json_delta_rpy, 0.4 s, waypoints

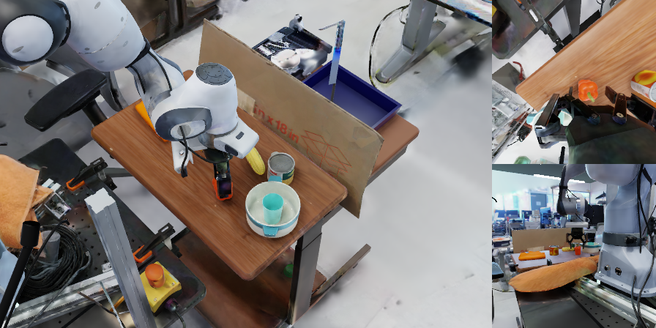R 526 -105 47, 0 -1 -100, 52 85 -1, 78. Camera 17 -771 1175, 41 46 -78, 75 -66 0

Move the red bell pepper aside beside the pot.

{"arm": {"position": {"x": 0.6, "y": -1.0, "z": 0.8}, "rotation": {"roll": 0.5, "pitch": 0.0, "yaw": 0.1}, "grip": 0.84}}
